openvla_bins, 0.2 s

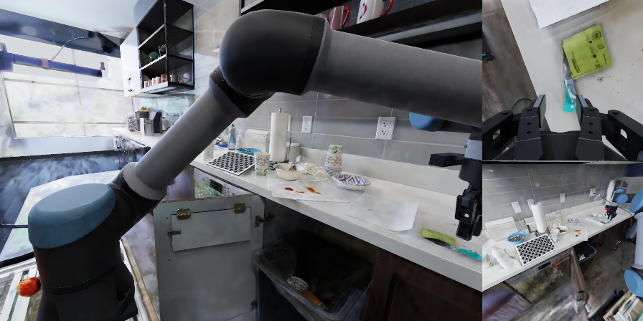R 502 151 430, -3 98 21, 92 -6 39, 36. Camera 294, 3 -98 -22

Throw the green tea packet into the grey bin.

131 133 128 128 128 128 108
